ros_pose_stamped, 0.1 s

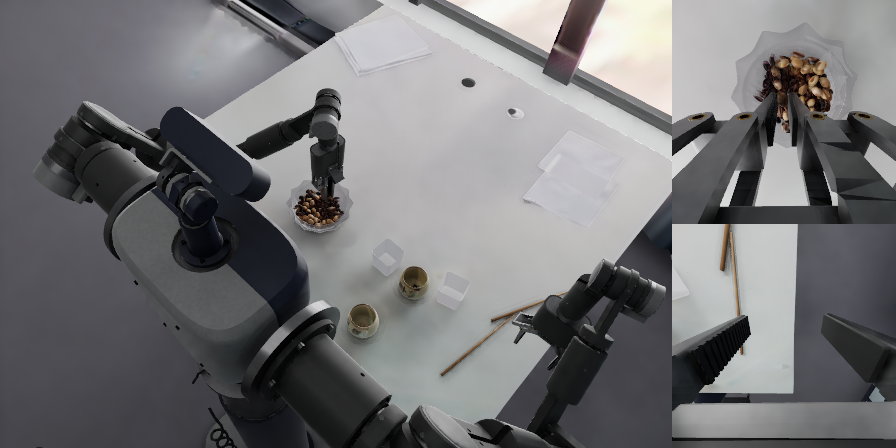R 450 -408 123, -4 1 -100, 1 -100 -1, 75. L 462 236 94, -1 2 -100, -99 16 1, 12. Camera -158 -403 1240, 41 40 -82, 70 -71 0
right_pose: {position: {x: 0.4496, y: -0.4078, z: 0.1226}, orientation: {x: -1.000, y: -0.004, z: 0.019, w: 0.007}}
right_gripper: {position: 0.0748}
left_pose: {position: {x: 0.4619, y: 0.2356, z: 0.0944}, orientation: {x: -0.648, y: 0.762, z: 0.011, w: 0.005}}
left_gripper: {position: 0.0116}

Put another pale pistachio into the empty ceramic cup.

right_pose: {position: {x: 0.4496, y: -0.4077, z: 0.1226}, orientation: {x: -1.000, y: -0.005, z: 0.019, w: 0.008}}
left_pose: {position: {x: 0.4534, y: 0.2190, z: 0.1174}, orientation: {x: -0.644, y: 0.765, z: 0.004, w: 0.004}}
left_gripper: {position: 0.0075}
